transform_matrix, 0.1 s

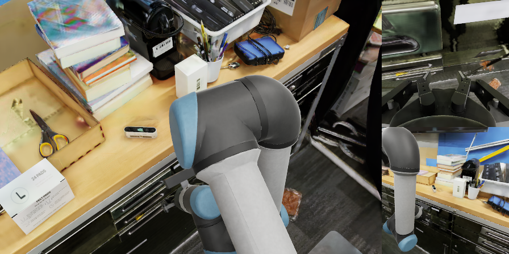R 573 10 133, 55 -6 -83, -12 -99 0, 60. Camera 129 301 1176, 48 -37 -80, -61 -79 0
matrix: 0.825 -0.115 0.553 0.573 -0.096 -0.993 -0.063 0.010 0.557 -0.001 -0.831 0.133; gripper: 0.060

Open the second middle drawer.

matrix: 0.826 -0.115 0.552 0.584 -0.097 -0.993 -0.063 0.009 0.556 -0.002 -0.831 0.131
